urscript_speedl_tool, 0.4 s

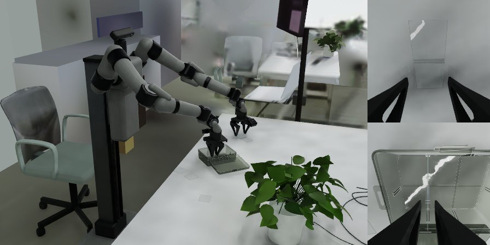R 148 788 1697, -3 100 7, 92 0 38, 21. L 323 805 2028, -1 100 0, -83 -1 -55, 64. Camera 829, 0 34 94, 100 0 0

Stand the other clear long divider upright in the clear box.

speedl(in_tool([0.014, 0.004, -0.104, 0.00, 0.00, 0.01]), a=5) # right
rq_move(186) # right
speedl(in_tool([-0.002, -0.004, 0.007, 0.02, 0.00, 0.00]), a=5) # left
rq_move(69) # left
